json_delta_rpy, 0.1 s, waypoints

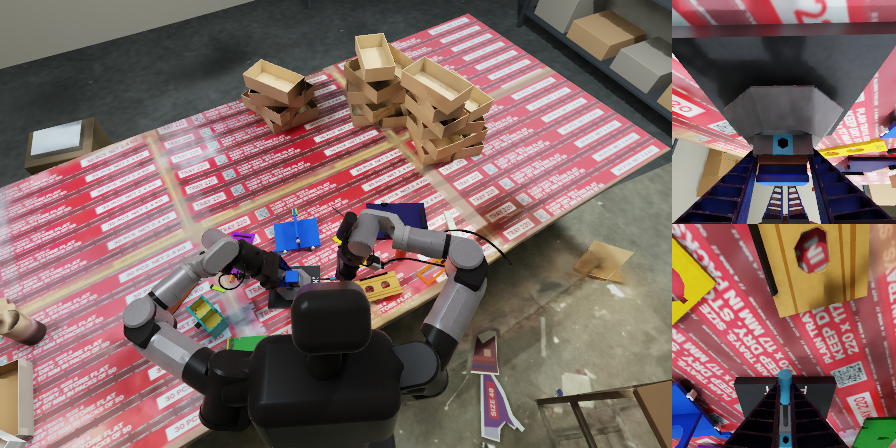R 352 -48 67, 1 22 -97, -100 4 0, 11. L 359 105 66, -4 -57 -82, 100 -5 -2, 48. Camera -200 -37 1220, 55 -1 -83, -6 -100 -3

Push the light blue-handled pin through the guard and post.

{"right": {"position": {"x": 0.9, "y": 14.0, "z": 0.0}, "rotation": {"roll": -0.6, "pitch": -0.2, "yaw": 0.0}, "grip": 0.00}, "left": {"position": {"x": 0.1, "y": 0.0, "z": 1.1}, "rotation": {"roll": 0.0, "pitch": 0.0, "yaw": 0.1}, "grip": 0.05}}
